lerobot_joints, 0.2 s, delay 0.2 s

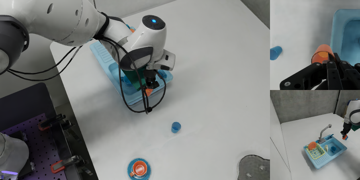R joints 1 28 2 -118 -5 143 2, 584 31 187, -4 -2 -100, -10 100 -2, 6. Camera 336 -362 984, 22 43 -87, 89 -45 0
{"j1.pos": 0.7, "j2.pos": 28.3, "j3.pos": 2.3, "j4.pos": -117.5, "j5.pos": -4.9, "j6.pos": 142.8, "j7.pos": 2.2, "grip.pos": 6}

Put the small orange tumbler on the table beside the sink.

{"j1.pos": -5.9, "j2.pos": 27.2, "j3.pos": 1.4, "j4.pos": -120.3, "j5.pos": -3.2, "j6.pos": 146.4, "j7.pos": -6.1, "grip.pos": 0}
